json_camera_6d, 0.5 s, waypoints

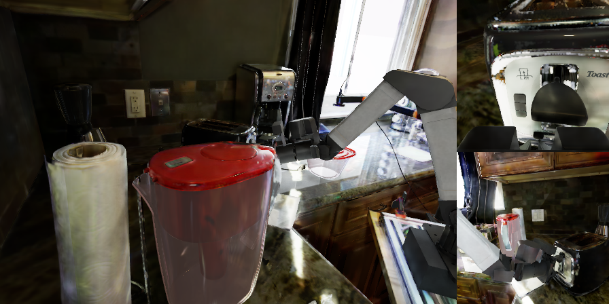R 81 69 801, -93 19 31, 26 -25 93, 9. Camera 401, 4 -93 -37
{"arm": {"position": [0.081, 0.069, 0.801], "rotation": [-0.257, -0.948, -0.187, 0.257, -0.253, 0.933], "gripper": 0.009}}

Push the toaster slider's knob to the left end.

{"arm": {"position": [0.098, 0.069, 0.776], "rotation": [-0.260, -0.939, -0.226, 0.274, -0.296, 0.915], "gripper": 0.010}}
